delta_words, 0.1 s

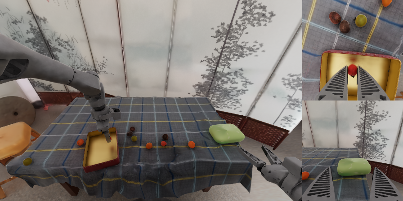R 512 541 367, -1 26 97, 100 0 2, 119. L -248 616 474, 0 100 0, 37 0 -93, 28. Base. Camera 675, 1 57 82, 100 -2 0

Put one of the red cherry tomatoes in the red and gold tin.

R right 0 L down 12 near 1 close 3 B500500500
